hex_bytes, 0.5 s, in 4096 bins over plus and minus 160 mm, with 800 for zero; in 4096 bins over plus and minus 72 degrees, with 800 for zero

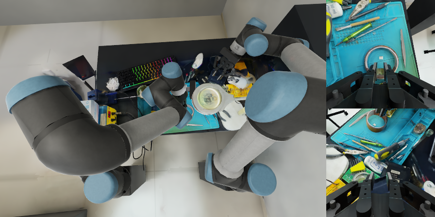R 289 781 462, -36 87 -34, -68 0 73, 26. L 106 828 295, 29 93 -22, -11 -19 -98, 13. Camera 898, -1 95 32, 100 2 0

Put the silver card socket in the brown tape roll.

800800800800800800B1B7DB7EB96B80880080FFFF
